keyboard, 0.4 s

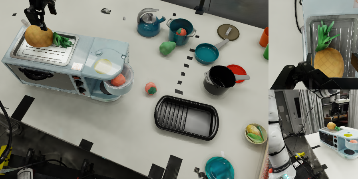R -290 557 569, 0 100 -1, -23 -1 -97, 73. Camera 874, 0 88 48, 100 0 0

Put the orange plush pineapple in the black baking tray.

> d6 f52 w1 e6 x1
